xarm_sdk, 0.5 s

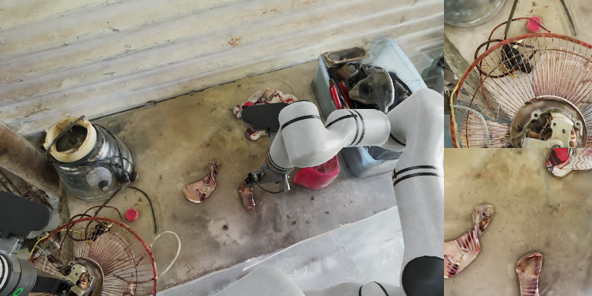R 300 -167 123, 11 0 -99, -28 -96 -3, 58. L 269 286 208, 1 -1 -100, -70 -71 0, 8. Camera 106 39 864, 39 -19 -90, -44 -90 0
right.set_servo_cartesian([299.7, -167.3, 123.0, -178.2, -6.3, -16.5])
right.set_gripper_position(792)
left.set_servo_cartesian([269.0, 285.5, 208.3, -179.9, -0.8, -44.6])
left.set_gripper_position(104)

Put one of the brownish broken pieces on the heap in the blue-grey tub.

right.set_servo_cartesian([296.1, -145.2, 111.7, -179.5, -1.9, -18.9])
right.set_gripper_position(721)
left.set_servo_cartesian([268.1, 298.0, 207.5, -180.0, -0.9, -44.8])
left.set_gripper_position(0)
